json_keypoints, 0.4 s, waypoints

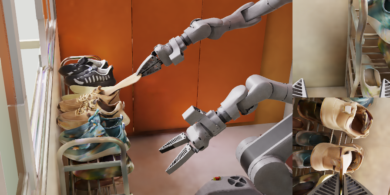R 545 -259 170, 82 5 -57, 55 18 81, 4. L 518 231 32, 76 -1 -65, -1 -100 0, 119. Base. Camera 759 1387 792, -14 -90 -41, -99 15 0
{"right": {"points": [445.9, -264.7, 238.0, 537.9, -261.4, 160.1, 551.2, -257.0, 179.8]}, "left": {"points": [426.1, 232.2, 109.3, 517.1, 161.7, 32.1, 518.4, 300.2, 31.5]}, "base": [0.0, 0.0, 0.000]}

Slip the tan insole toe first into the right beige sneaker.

{"right": {"points": [487.0, -266.2, 228.7, 577.3, -261.6, 149.2, 589.0, -258.4, 165.1]}, "left": {"points": [426.1, 232.2, 109.5, 516.9, 161.7, 32.2, 518.3, 300.2, 31.6]}, "base": [-0.1, -0.1, 0.000]}
